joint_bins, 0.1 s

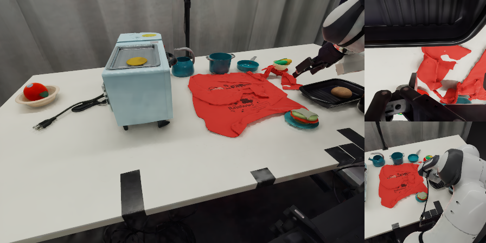R joints -65 39 34 -121 5 183 -43, 597 -337 70, 54 -4 -84, 8 100 0, 88. Camera 137 378 391, 73 -28 -62, -38 -93 -3

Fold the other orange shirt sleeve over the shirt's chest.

128 128 128 128 129 128 128 255
